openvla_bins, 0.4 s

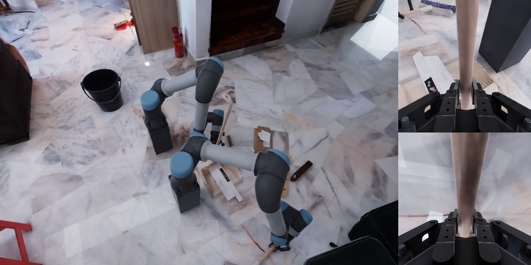R 439 683 1259, -51 79 34, 61 61 -50, 18. L 104 146 1458, -10 99 2, -99 -10 -2, 17. Camera 1451, 0 -60 -80

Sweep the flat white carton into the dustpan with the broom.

128 128 128 128 128 128 0 128 128 128 128 128 128 0
